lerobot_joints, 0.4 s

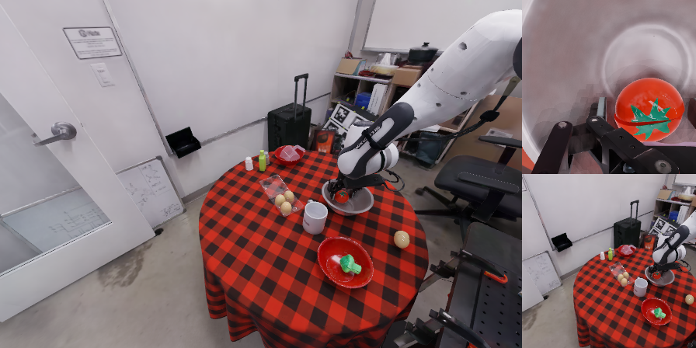R joints -13 49 -6 -109 9 157 14, 568 -195 24, -1 0 -100, 63 78 0, 78. Camera 361 442 642, 59 -51 -63, -68 -73 -5
{"j1.pos": -13.3, "j2.pos": 49.3, "j3.pos": -5.6, "j4.pos": -108.6, "j5.pos": 9.1, "j6.pos": 157.5, "j7.pos": 13.7, "grip.pos": 89}

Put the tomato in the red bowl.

{"j1.pos": -13.3, "j2.pos": 49.3, "j3.pos": -5.6, "j4.pos": -108.5, "j5.pos": 9.1, "j6.pos": 157.5, "j7.pos": 13.7, "grip.pos": 43}
